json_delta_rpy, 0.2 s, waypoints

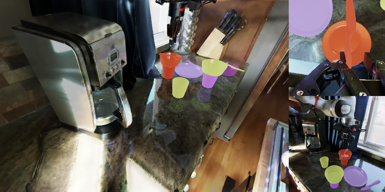R 648 -121 214, -1 0 -100, -19 98 0, 38. Camera 270 537 428, 52 -60 -61, -75 -66 1

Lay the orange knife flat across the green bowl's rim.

{"arm": {"position": {"x": 1.4, "y": 0.1, "z": -41.3}, "rotation": {"roll": -0.1, "pitch": -0.9, "yaw": 0.5}, "grip": 0.44}}
